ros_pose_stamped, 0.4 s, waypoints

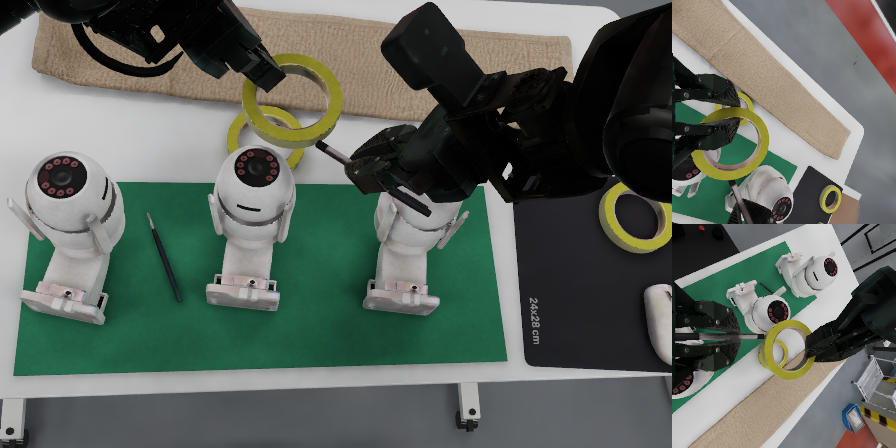R 453 -131 225, 30 43 -85, 80 -60 -2, 8. L 569 -38 225, 28 -42 -86, -83 -55 0, 16. Camera 152 -3 851, 35 -15 -93, -5 -99 14
right_pose: {position: {x: 0.4531, y: -0.1307, z: 0.2245}, orientation: {x: -0.862, y: -0.427, z: -0.241, w: 0.131}}
right_gripper: {position: 0.0083}
left_pose: {position: {x: 0.5688, y: -0.0381, z: 0.2255}, orientation: {x: 0.851, y: -0.455, z: 0.231, w: 0.124}}
left_gripper: {position: 0.0157}

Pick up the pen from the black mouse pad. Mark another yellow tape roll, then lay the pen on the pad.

right_pose: {position: {x: 0.4858, y: -0.1527, z: 0.2277}, orientation: {x: -0.809, y: -0.519, z: -0.228, w: 0.153}}
right_gripper: {position: 0.0000}
left_pose: {position: {x: 0.5682, y: -0.0380, z: 0.2245}, orientation: {x: 0.851, y: -0.456, z: 0.228, w: 0.125}}
left_gripper: {position: 0.0000}
